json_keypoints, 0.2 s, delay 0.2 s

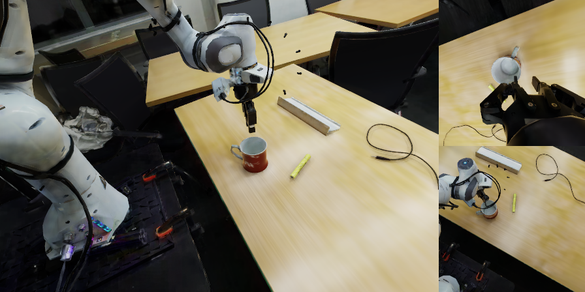R 523 85 131, -6 -12 -99, 30 94 -14, 42. Camera 240 -487 628, 20 72 -66, 89 -41 -18
{"arm": {"points": [529.9, 100.1, 249.6, 513.2, 55.9, 135.0, 532.1, 114.6, 126.5]}}

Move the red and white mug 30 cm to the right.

{"arm": {"points": [520.3, 93.8, 254.8, 505.8, 48.6, 140.3, 524.2, 107.3, 131.7]}}
